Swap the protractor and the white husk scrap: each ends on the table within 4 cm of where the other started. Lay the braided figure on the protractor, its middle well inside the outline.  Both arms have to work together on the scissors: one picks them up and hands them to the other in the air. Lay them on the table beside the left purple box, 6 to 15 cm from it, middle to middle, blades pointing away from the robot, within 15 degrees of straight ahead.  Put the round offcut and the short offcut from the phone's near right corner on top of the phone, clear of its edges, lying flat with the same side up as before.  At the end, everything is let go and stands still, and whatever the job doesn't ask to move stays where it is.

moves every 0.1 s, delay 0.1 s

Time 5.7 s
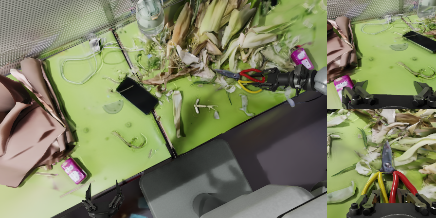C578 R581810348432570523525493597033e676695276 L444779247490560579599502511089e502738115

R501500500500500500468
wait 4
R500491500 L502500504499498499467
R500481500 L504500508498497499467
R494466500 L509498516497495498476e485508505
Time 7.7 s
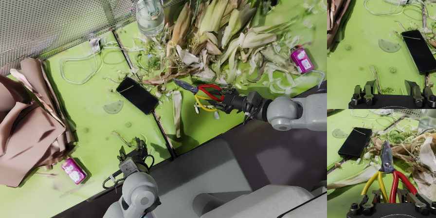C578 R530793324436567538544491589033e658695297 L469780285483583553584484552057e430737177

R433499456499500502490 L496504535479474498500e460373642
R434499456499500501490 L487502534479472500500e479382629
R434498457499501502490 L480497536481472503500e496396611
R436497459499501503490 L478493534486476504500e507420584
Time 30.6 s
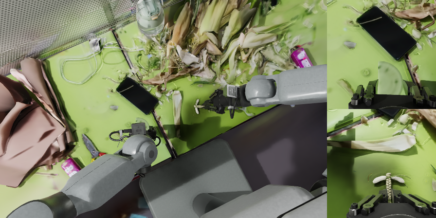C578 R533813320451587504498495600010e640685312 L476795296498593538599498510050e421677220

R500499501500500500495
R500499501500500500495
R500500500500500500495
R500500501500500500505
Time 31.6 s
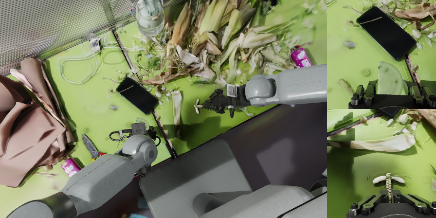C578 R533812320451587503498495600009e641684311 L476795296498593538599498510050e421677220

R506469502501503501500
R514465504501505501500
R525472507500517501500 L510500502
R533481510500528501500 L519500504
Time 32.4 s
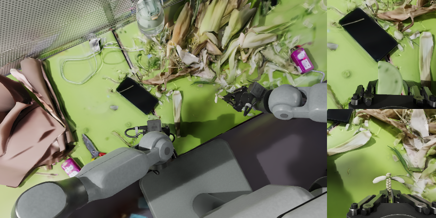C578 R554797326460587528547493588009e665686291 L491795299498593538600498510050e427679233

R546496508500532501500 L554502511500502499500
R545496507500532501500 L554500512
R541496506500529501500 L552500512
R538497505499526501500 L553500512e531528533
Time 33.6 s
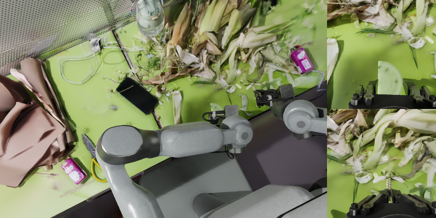C578 R583794332486586548593494537009e678698272 L549800311500593538600497505050e464705268

L498526500e499528494
L499519500e497527492
L500514499
L499510500
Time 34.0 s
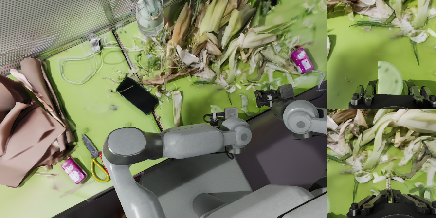C578 R583794332486586548593494537009e678697272 L550809311500593538600498505050e466713267

L499506500500500500514
L499503501500500500514e497507497
L499501501500500500511e497506497
hold
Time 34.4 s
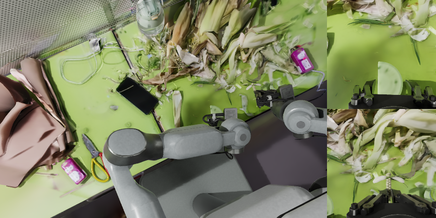C578 R583794332486586548593494537009e678697272 L550811311500593538600498505062e465715267

hold
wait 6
L500491500
L500481500
L495468501500500499495
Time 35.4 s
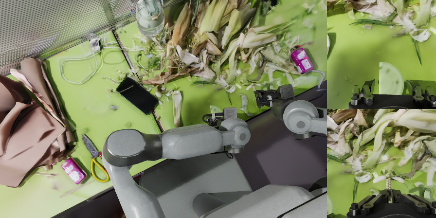C578 R583794332486586548593494537009e678698272 L549808311500593538600498505063e463714266

L490462502501500499495e483484495
L470469506500492499492e475486489
L456481505498485499492
R492503494 L441491509497482499492
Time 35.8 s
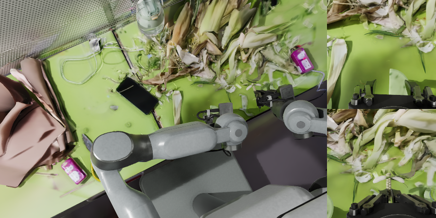C578 R583794332486586548593494537009e676696275 L537797313496593536599497517054e455710262

R483505489 L440496509497483499492
R466509477 L436499510498482499492
R454512470 L437500510498482499492
R446515462499495498500 L443501509498484499492e477489480
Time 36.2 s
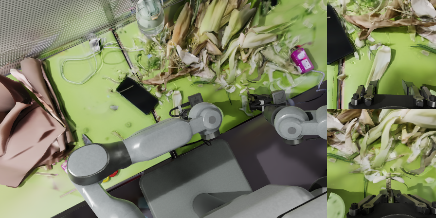C578 R573797325487586549594496533009e662689292 L512796316489595530591497541044e443707254

R442515460499494499500 L450500509498485499492e483489484
R448513464499494499500 L462508509498490500492
R456512470499495499500 L473516510499494500492
R470508482 L487517506500497500492
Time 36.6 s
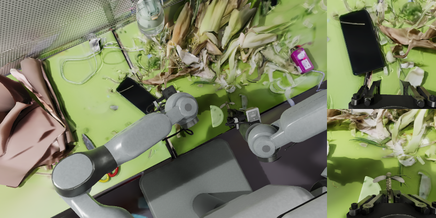C578 R557802314487587548593494536009e636687314 L497798320486595527585497553035e438706248

R479505487 L493515503500499500492
R490502495 L499508501500500500492
R494500499 L500503500500500500492
R497499501 L501500500500500500493
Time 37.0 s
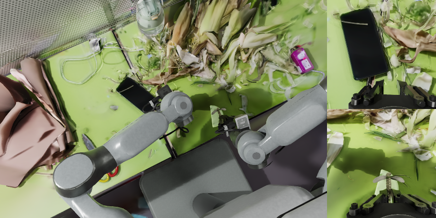C578 R550804310486587547592494538009e624690319 L495803321486595526584497555024e438708248

R497499501
R497499501
R498499501
hold
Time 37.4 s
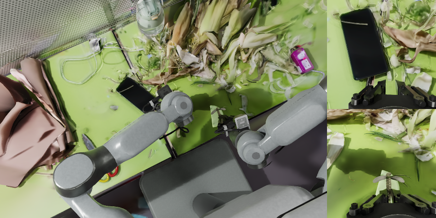C578 R550803310486587548592494538009e624690319 L495803321486595526584497555020e438708248

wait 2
R500505504 L499506502500495500500
R499510508 L497512504499490500500
R499513508 L497514503499491500500
R501513506 L496512504500494500500
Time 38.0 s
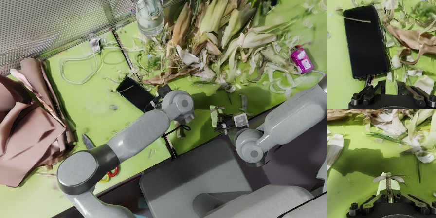C578 R549805312485587548593495537009e624691319 L494806322483596525579498561020e439710249

R501512503 L496511504
R501512501e503511499 L497511504
R500510499e504512499 L498509502
R501508499 L499507501
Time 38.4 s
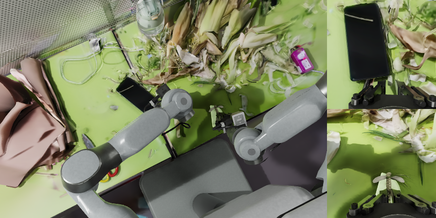C578 R549810313485587548592495538009e624694319 L493810324483596524576498565020e441712250

R501504500500500500518 L499504501500500500495
R500501500500500500518 L499502501500500500495
R500500500500500500514 L500501500500500500491
R500500500 L501500500500500500492
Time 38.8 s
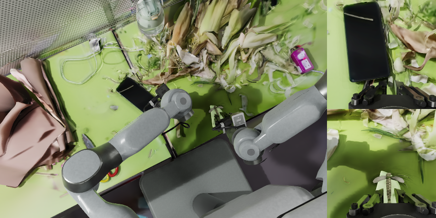C578 R549811313486587548592495538024e624696319 L492811324482596524576498565015e441713250

L501500500500500500493
L500500500500500500495
L500500500500500500495
L500500500500500500495
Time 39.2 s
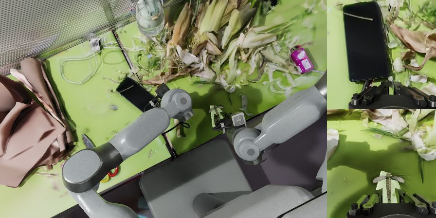C578 R549811313486587548592495538026e624696319 L493811324482596524576498565009e441713250

L500500500500500500495
L500500500500500500505
hold
hold
hold
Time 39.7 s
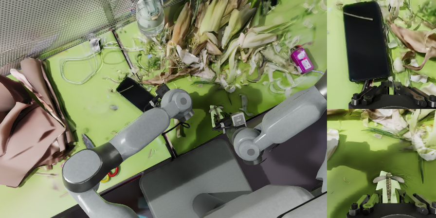C578 R549811313486587548592495538026e624695319 L493811324482596524576498565009e441712250

R501492498 L501493499
R502484496 L503486497
R505474497 L505480497
R508469499 L505478497
R519468506501495502500 L502478497
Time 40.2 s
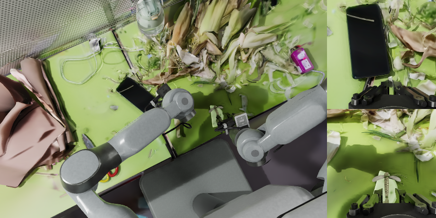C578 R551805311486587547592494538026e630692316 L494806322482596523576498565009e440710250

R527469512502490502500 L501478497501501499500
R545474520503489502500 L486485505501509499500
R552477526503487503500 L472493512500517500500
R555481526502491504500 L460498515500518501500
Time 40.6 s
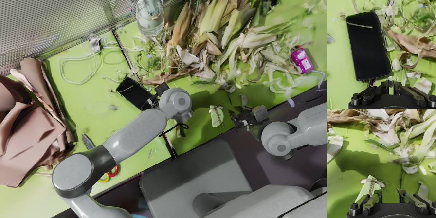C578 R564794317476585546581492557026e661690291 L489800324487596526584497554009e436706246

R552480526502490506500e576584323 L460500516500518501500
R552483524502491505500e544556355 L463501515500516501500
R560488523502495502500e523517394 L466501514501514500500e490496486
R550496515e509491444 L472501511501512500500e492496489
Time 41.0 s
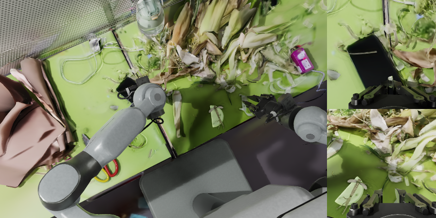C578 R574787324463582544571495570026e683704253 L477800329492596528594497533009e431702240

R527499506499500499500 L474502509500510500500
R509500501 L482504507500507500500
R505500502 L484507506500504501500
Re501483508 L492511503e503489506
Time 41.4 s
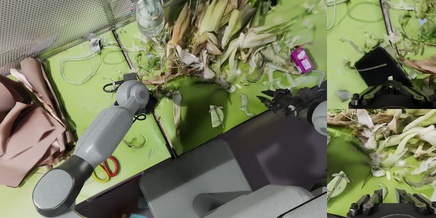C578 R584786327463582544571495570026e685701240 L468802333496595530598497520009e429701238

Re501478511 L497513501e504487509
R501503497 L497509500
R500502498 L498506500
L499503501500500500514
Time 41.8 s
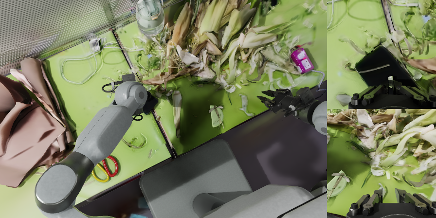C578 R584786326463582543571495570026e685697242 L467806333496595529598498519009e430699240

R499498501e500489506 L501502500500500499514e502493503
Re500489506 L500501500500500500511e501493503
L498499500
hold
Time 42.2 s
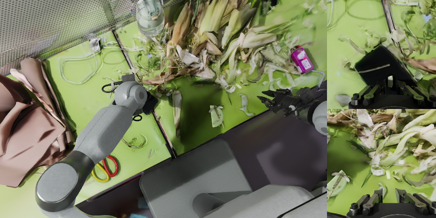C578 R584786326463582543571495570026e685695242 L467807333497596529598498519022e430698240

hold
hold
hold
hold
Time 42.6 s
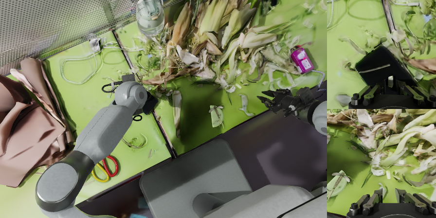C578 R584786326463582544571495570026e685695243 L467806333496595529598498519022e430698240

hold
hold
L503491500
L506481500
L515482500500513500516
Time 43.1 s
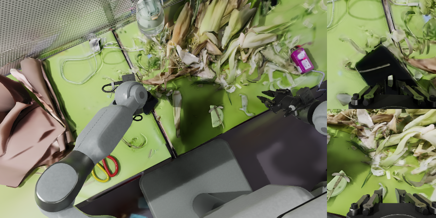C578 R584786326463582544571495570026e685695243 L468805332496596529598498519022e430696241

L523489499499526500516e504479506
L527497496497530500512e511472514
L528499497498530501500
L528501498498529502500
